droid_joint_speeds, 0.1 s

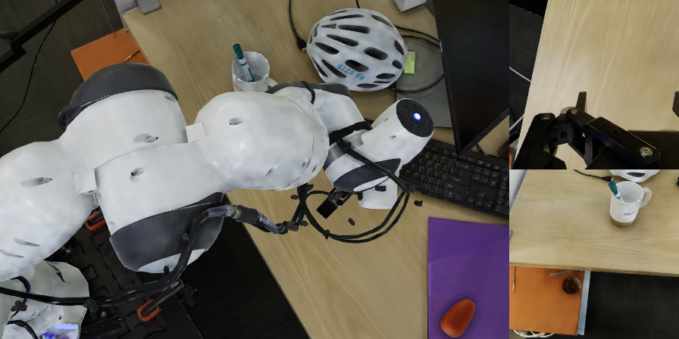R joints -24 44 10 -102 -9 131 68, 572 -137 123, -22 9 -97, 96 22 -20, 88. Camera 235 -329 1167, 21 30 -93, 82 -57 0

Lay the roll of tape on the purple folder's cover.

[0.11, -0.08, 0.01, -0.15, -0.08, 0.03, 0.02, 0.00]
